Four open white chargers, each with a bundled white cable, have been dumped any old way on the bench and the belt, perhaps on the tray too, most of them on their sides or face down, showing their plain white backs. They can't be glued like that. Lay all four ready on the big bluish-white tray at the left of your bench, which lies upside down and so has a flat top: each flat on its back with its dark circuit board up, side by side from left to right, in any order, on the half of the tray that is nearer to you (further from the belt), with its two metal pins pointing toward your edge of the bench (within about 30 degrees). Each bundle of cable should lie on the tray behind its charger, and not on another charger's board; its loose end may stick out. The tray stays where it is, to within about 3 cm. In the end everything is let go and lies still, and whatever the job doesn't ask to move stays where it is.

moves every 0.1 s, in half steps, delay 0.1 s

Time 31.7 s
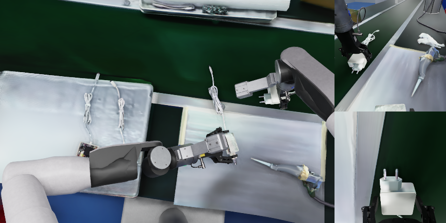C578 R591743319525597503491500600070e602638253 L549733276583550523527499404070e416681247

R501506498e491492507 L503500503
R504500502499498497460 L501500503502500501460
R502500501501500498460 L501500503502500501460
R500500500500500500460 L502498501500502500460
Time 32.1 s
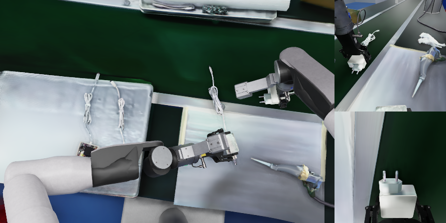C578 R591744319526597502491500600059e601638254 L549733277583550524527500404059e417681247

R499500497500500500460 L502498501500502500460
R499500497500500500460 L499498502500500500460e499506493
Le499506491
hold
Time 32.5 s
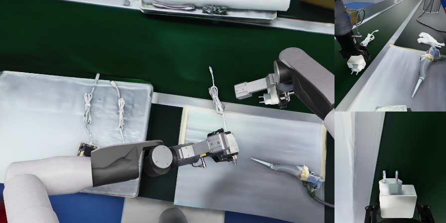C578 R591744319526597503491500600059e601638254 L549733277583550523527500404059e417682247

hold
hold
hold
hold
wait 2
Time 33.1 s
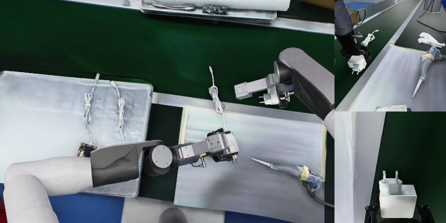C578 R591744319526597502491500600059e601637254 L549733277583550523527500404059e417682247

hold
R501494503 L501492498
R501486503 L500484500
R497462507502498501490 L497462503
R495444511504496502490 L491442505
R476424521514484503490 L467422506506502496490
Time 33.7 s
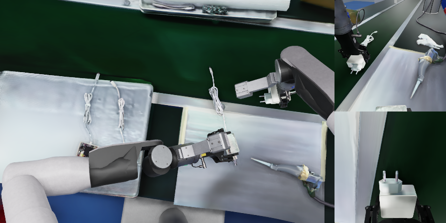C578 R591740319525597503490500599059e602635253 L549729276583551523527499404059e414680246

R456412523521474506490 L443416507510504496490
R426404522531464513490 L407432512513504499490
R409402521537458515490 L384444513515506500490e402420445
R395408509537454520490 L365466514516506502490e398408426
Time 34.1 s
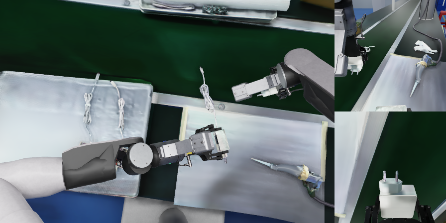C578 R578722323515595527467479592059e610626246 L532712277585547523522507403059e400667241

R386414503538454524490 L359478512514504502490
R380436492535454530490 L359478507512504507490
R373454487534454533490 L359470507513504512490
R371478473531456536490e531546465 L359466507514502514490
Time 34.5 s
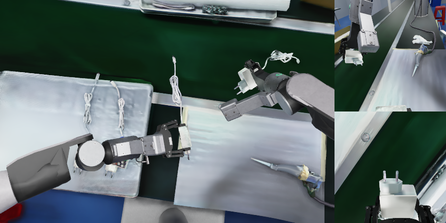C578 R556709324488586550448452571059e617624238 L509708278585547523518515403059e385648228

R368494463529458540490e524560473 L358470509514502519490
R369504451525460545490 L357482507510502523490
R374506444521460545490 L355488506509502525490
R379498438520462547490 L353496507507500531490
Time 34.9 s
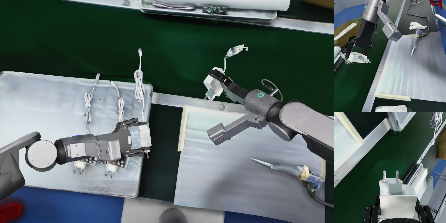C578 R529706317448564557450423540059e621633233 L481702278580555524511525404059e381624213

R381492432517464548490 L350502508505498536490e524406447
R388486424513464553490e487568505 L350500508500498541490e527416455
R392478421510466556490e478576511 L348504503496498548490
R402484421506470559490 L349502505493498553490
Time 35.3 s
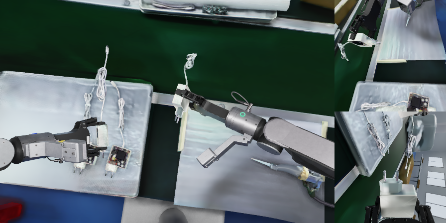C578 R504701303416531545474405517059e619644234 L452703278563574523503527404059e385607202

R407492417506468559490 L351498506493496555490
R425514424502472553490 L354492508488496560490
R437530431500476548490 L356488504484496565490e501500492
R457534452498484532490 L367476504483496564490e492516503
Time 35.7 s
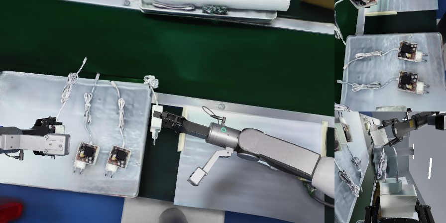C578 R488698288404491526512401510059e611659239 L422703277526595516495518402059e389599199

R472532469496490520490e459556500 L381464510484494560490
R489516489498496510490e481532494 L409486506486494550490
R496508498 L434514497487496538490
L466554484491498518490
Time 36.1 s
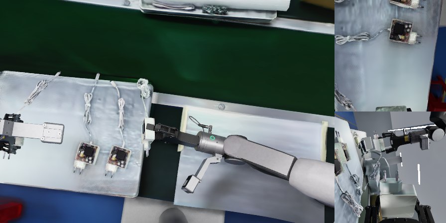C578 R483702282404479520524404513059e604669240 L399700277485599504494503400059e387600202

L485578483497498507490e484534524
L494586478e481540520
L504582480
L500570483
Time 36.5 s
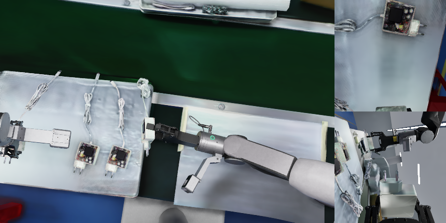C578 R483702282404479520524404513059e604669240 L396714274479598502494501400059e385605208

L496562483
L496552488
L496546488
L497532492
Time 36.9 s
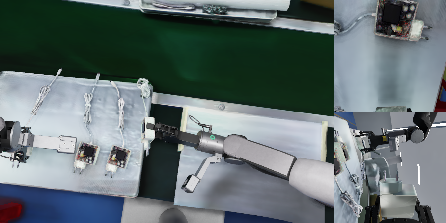C578 R483702282404479520524404512059e603669240 L396725272479598502494501400059e383610211

L496522494
L495510496500500500514
L497506497498500499512
L496502498498500499510
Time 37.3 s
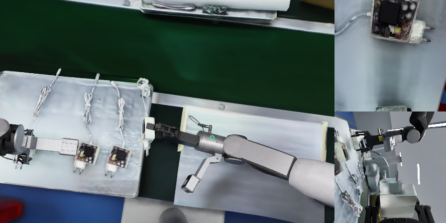C578 R483702282404479520524404512059e603669240 L396729271479598502494500400063e383612212

L496502500
hold
hold
hold
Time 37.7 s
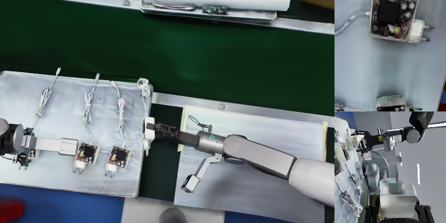C578 R483702282404479520524404512059e603669240 L395729271479598501494500400069e383612212

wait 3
L503492499
L503484499
L512464503500498496500
L519446506502498490500
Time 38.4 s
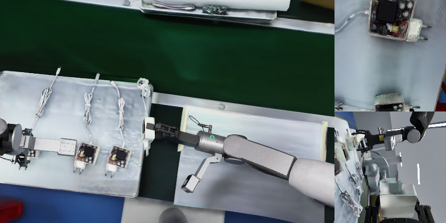C578 R483702282404479520524404512059e603669240 L396726270481598499495499400069e383610211

L542438513502498473500
L561440514500496457500
L573448521502492442500
L580456520501490434500e495522476
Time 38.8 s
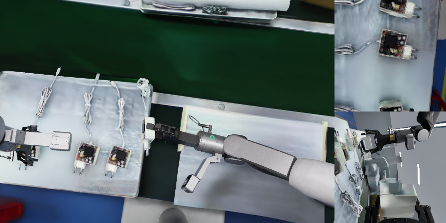C578 R483702282404479520524404512059e603669240 L407716272506600499497499400069e384606206

L583460519498490430500e489532489
L590460522498490430500
L589462521498490430500
L590464517499490428500
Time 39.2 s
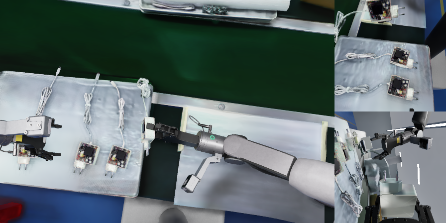C578 R483702282404479520524404512059e603669240 L427707275555584500503498400069e383612205

L589466515496490429500
L590466513496492429500
L592472512497494438500
L596480509496494446500
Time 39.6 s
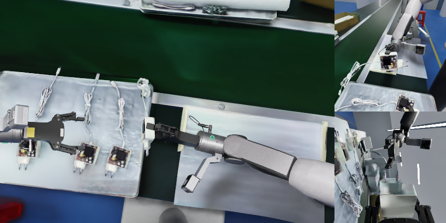C578 R483702282404479520524404512059e603669240 L448698279591542505509493401069e381622211

L597488507497498464500
L591498505497500481500
L569498500499502491500
L548498498
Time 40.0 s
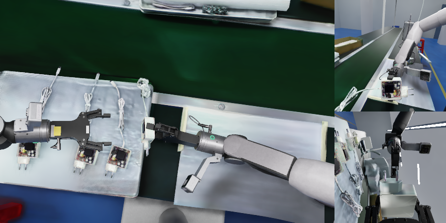C578 R483702282404479520524404512059e603669240 L463697281596526506509490401069e380629216

L524498499
L512496498
hold
hold
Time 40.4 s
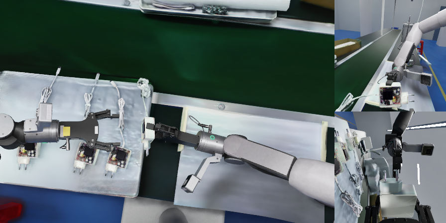C578 R483702282404479520524404512059e603669240 L467697281597525506509490401069e380631218

L518494503498504499500
L532490507498506499500
L546488508498508499500
L551490508498508499500
L550496503
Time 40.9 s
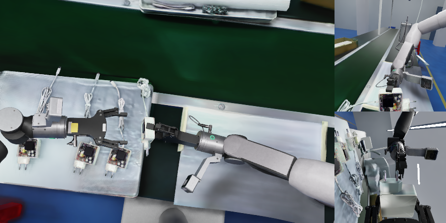C578 R483702282404479520524404512059e603669240 L475696282597525501504487401069e381635220

L549502503
L544506498
L539504499
L533504498
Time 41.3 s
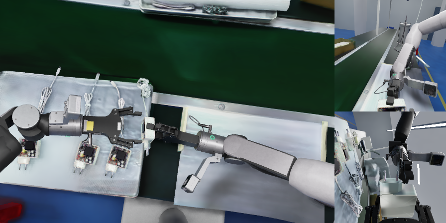C578 R483702282404479520524404512059e603669240 L483697282597525500504488401069e382639223

L529504499
L520502499
L513500499
L507500499
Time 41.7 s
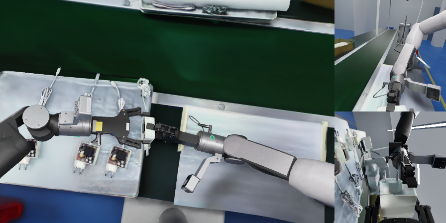C578 R483702282404479520524404512059e603669240 L487698282597525500503488401069e382641225

L505500498
L503500499500500500460
L503500499500500500460
L502500501500500500460
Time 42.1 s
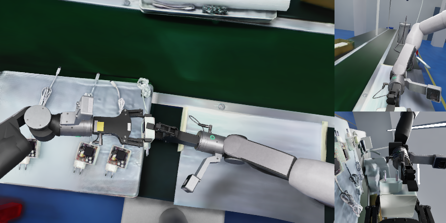C578 R483702282404479520524404512059e603669240 L488698282597525500503488401059e382641225

L500500500500500500460
L501500498500500500460
hold
R500500500500500500514
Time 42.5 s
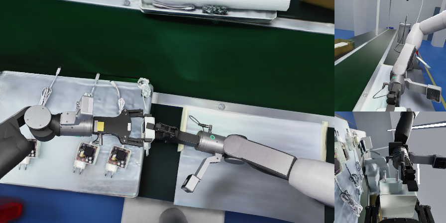C578 R483702282404479520524404512059e603669240 L488698282597525500503488401059e382641225

R500500500500500500513
R505502498500500500511
R512502496
R535506495499502497500 L489494500502500501490
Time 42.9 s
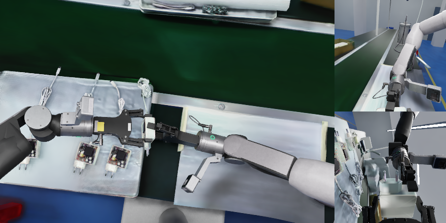C578 R483702282404478520524404512070e604669239 L488698282597525500503488401059e382641224

R555510492 L481490499501502503490
R581506496491510494500 L449480492506502517490
R598498503487518490500 L423470488509502532490
R615496514481522494500 L393470482513504548490
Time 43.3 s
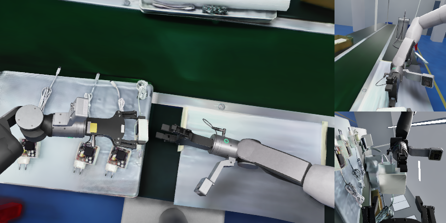C578 R497702281405483527522404516070e613664232 L479695280593536499503490401059e381632218

R622496524478524500500e562466422 L378476476514506562490
R613508529481518510500e537488442 L369484481513504570490
R603518533482514518500 L370490486510502571490
R572526529487508516500 L376494493507502572490
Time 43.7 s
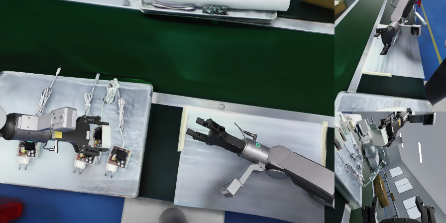C578 R517701286410481539530408525070e621660222 L456694275571571499502497400059e381617206

R546522521494504510500 L380496498503502572490
R518512509 L389508502502502570490
R507508505 L396524505503502568490e506474522
L423550499500502554490e503482534
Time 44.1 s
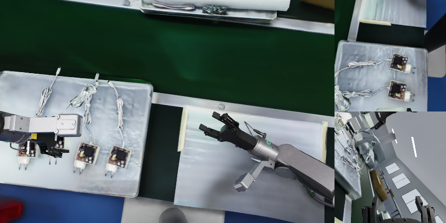C578 R525704289412477542537411528070e621662222 L428696275519598501501501400059e383611203

L444572494499502540490
L472590484497502523490
L491594479497502507490
L497590475
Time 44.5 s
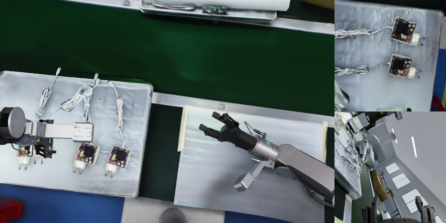C578 R525705289412477542536411528070e621662222 L421712274500600501499501400059e383611209

L498582478
L496570483
L498562484
L496550488
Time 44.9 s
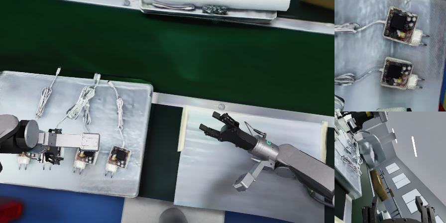C578 R525705289412477542536411528070e621662222 L420727271500600501499501400059e382616213

L496544488
L497532492
L496522494
L496510498499500502514
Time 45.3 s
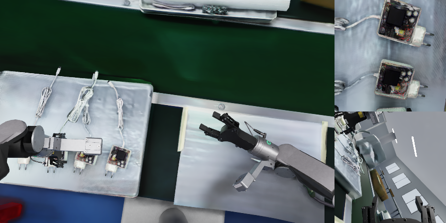C578 R525705289412477542536411528070e621662222 L421733269501600500499500400059e381620214

L496504498499500502512
L498502499500498500510
hold
hold
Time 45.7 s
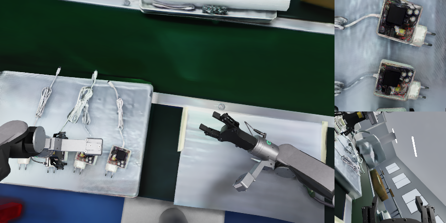C578 R525705289412477542536411528070e621662222 L421734269500600500500500400069e381620215

L496500500
hold
L497494501
L498488499
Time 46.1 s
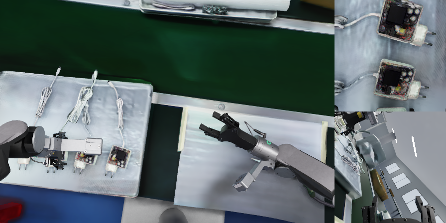C578 R525705289412477542536411528070e621662222 L420734269500600500500500400069e381620215

L500480500
L503474503
L503466503
L503460503
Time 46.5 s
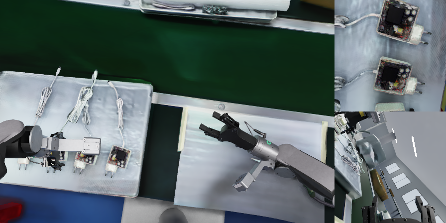C578 R525705289412477542536411528070e621662222 L420730268500600499500499400069e382617213

L502444505
L502432505
L501440507
L500456506
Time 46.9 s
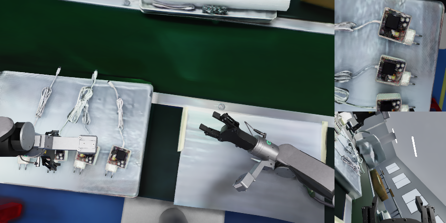C578 R525705289412477542536411528070e621662222 L420719268500600499500499400069e383611210

L502476505
L503490503
hold
hold
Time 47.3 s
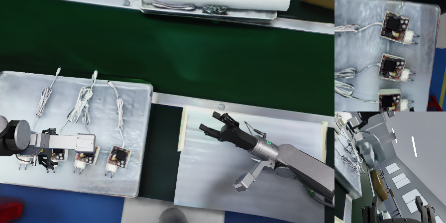C578 R525705289412477542536411528070e621662222 L420715269500600500500500400069e384608208

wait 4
L500514500500502500500
L499526497500504500500
L499540491498504499500
L499548491498504499500
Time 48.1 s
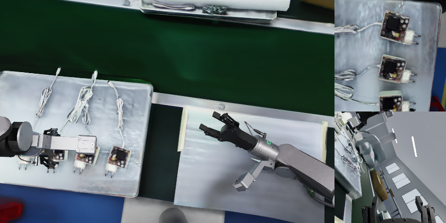C578 R525705289412477542536411528070e621662222 L420719269500600501498501400069e383610209

L501550492
L500548494
L498544495
L498540495
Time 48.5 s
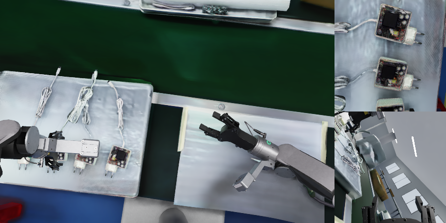C578 R525705289412477542536411528070e621662222 L420727269500600501496501400069e382614212

L500534496
L500528496
L499520497
L498516499
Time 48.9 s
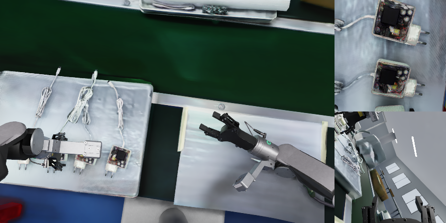C578 R525705289412477542536411528070e621662222 L420732268500600500496500400069e381618214

L497510501
L498506499
L498504499500500500460
L499504497500500500460
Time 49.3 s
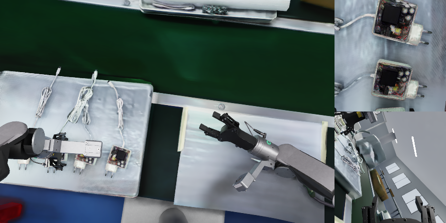C578 R525705289412477542536411528070e621662222 L420734269500600501497501400064e381619214

L497504497499500502460
L497504497499500502460
L499504497500500500460
L499504497
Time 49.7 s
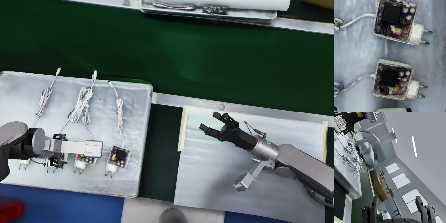C578 R525705289412477542536411528070e621662222 L420734269500600501496501400059e381619214

L497504497
L497504497
L497504497
L497504497
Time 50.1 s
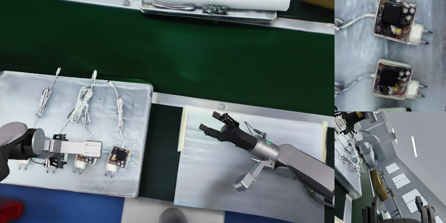C578 R525705289412477542536411528070e621662222 L420734269500600501496501400059e381619214

L498490499
L497474501
L499442508
L501418518500498500490
L499402523502494501490
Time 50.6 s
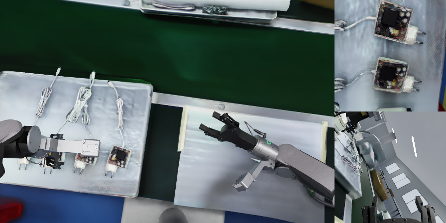C578 R525705289412477542536411528070e621662222 L420727268501600499497499400059e382615212

L498398527504492502490
L496412524504490502490
L498428521504490502490
L499454513502492501490
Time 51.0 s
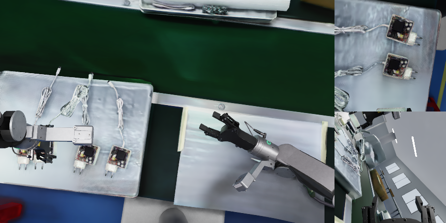C578 R525705289412477542536411528070e621662222 L420709272500600499504499400059e383609207

L501472509
L500488504
L498494504
hold
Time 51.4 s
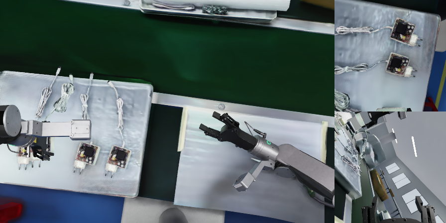C578 R525705289412477542536411528070e621662222 L420704273500600499506499400059e384608206

hold
L498498504502496501490
L496498505502492501490
L493506506500488500490
L492512503500484500490
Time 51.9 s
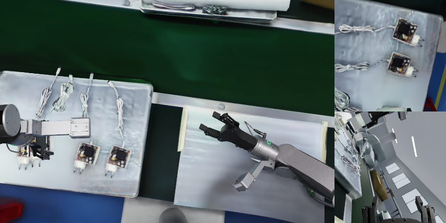C578 R525705289412477542536411528070e621662222 L419704274500600500511500401059e384608206

L494526500500484500490
L493538495500488500490
L495554491498492499490
L496566490
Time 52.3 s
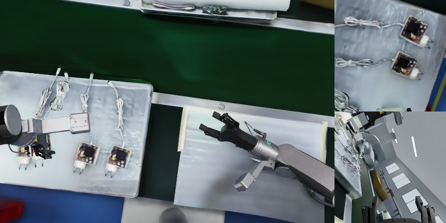C578 R525705289412477542536411528070e621662222 L418709274500600501519501402059e383610207

L499574487
L500576483498502499490
L504570480498508499490
L506562479498514499490
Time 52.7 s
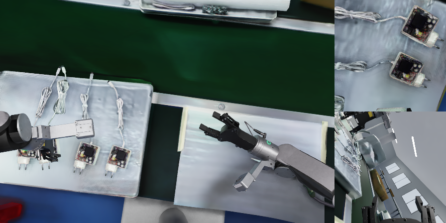C578 R525705289412477542536411528070e621662222 L418723272500600501518501402059e382615211

L507548483498514499490
L506538485497512501490
L504526491497508501490
L505520493
